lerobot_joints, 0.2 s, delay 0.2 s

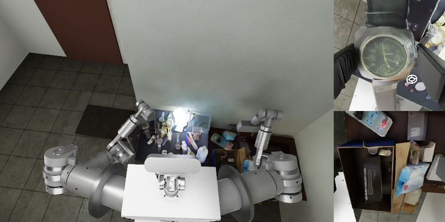R joints 121 -60 -71 -101 10 140 -7, 414 -530 221, -2 -1 -100, -1 -100 1, 96. L joints 45 99 -62 -72 -10 120 -69, 476 193 195, 0 0 -100, 36 -93 1, 54. Camera -172 11 1486, 52 2 -86, 3 -100 0
{"right_j1.pos": 120.8, "right_j2.pos": -60.2, "right_j3.pos": -71.2, "right_j4.pos": -101.3, "right_j5.pos": 9.7, "right_j6.pos": 139.8, "right_j7.pos": -7.1, "right_grip.pos": 100, "left_j1.pos": 45.1, "left_j2.pos": 98.8, "left_j3.pos": -61.5, "left_j4.pos": -71.8, "left_j5.pos": -10.0, "left_j6.pos": 120.3, "left_j7.pos": -69.1, "left_grip.pos": 57}

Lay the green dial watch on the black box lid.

{"right_j1.pos": 120.8, "right_j2.pos": -60.2, "right_j3.pos": -71.2, "right_j4.pos": -101.3, "right_j5.pos": 9.7, "right_j6.pos": 139.8, "right_j7.pos": -7.1, "right_grip.pos": 100, "left_j1.pos": 37.8, "left_j2.pos": 98.8, "left_j3.pos": -58.4, "left_j4.pos": -51.9, "left_j5.pos": -14.9, "left_j6.pos": 107.2, "left_j7.pos": -81.4, "left_grip.pos": 45}
